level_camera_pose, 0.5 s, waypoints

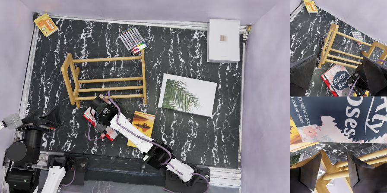R -110 1159 86, 7 100 6, -76 1 65, 51. L -368 873 63, -2 25 97, 89 -43 13, 93. Camera 1231, 0 99 13, 100 0 0
R473790272507600506424501565051 L408718266498525597589457513093

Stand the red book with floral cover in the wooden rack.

R473801270507600506424501565050 L409725265507535593593463507093
